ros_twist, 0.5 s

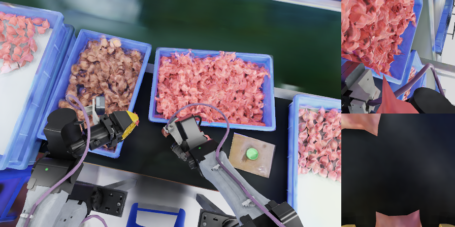R 244 -24 13, 18 25 -95, 81 -59 0, 39. L 253 131 195, 63 -67 -40, 34 -22 91, 24. Camera 150 1 772, 24 5 -97, 21 -98 0

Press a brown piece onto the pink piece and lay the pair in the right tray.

right_twist: {linear: {x: 0.000, y: 0.001, z: 0.000}, angular: {x: 0.01, y: 0.00, z: 0.01}}
right_gripper: {position: 0.026}
left_twist: {linear: {x: 0.000, y: 0.000, z: -0.001}, angular: {x: 0.00, y: 0.00, z: 0.00}}
left_gripper: {position: 0.021}
